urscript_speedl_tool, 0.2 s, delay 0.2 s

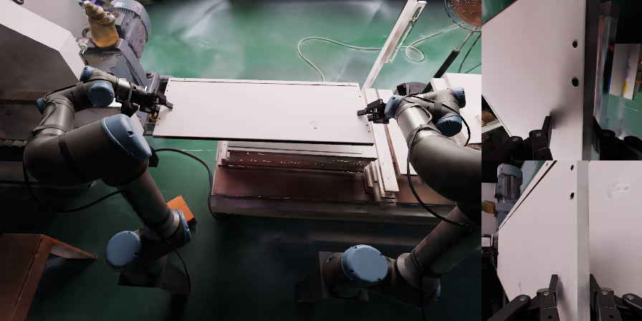R 487 844 721, -79 57 24, 58 81 -3, 38. L -312 851 768, 73 68 10, -68 73 4, 48. Camera 1219, 0 86 52, 100 1 0

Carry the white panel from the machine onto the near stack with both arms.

speedl(in_tool([0.059, 0.129, -0.026, 0.00, 0.00, 0.00]), a=5) # right
rq_move(241) # right
speedl(in_tool([-0.044, -0.010, 0.143, 0.00, 0.00, 0.00]), a=5) # left
rq_move(230) # left
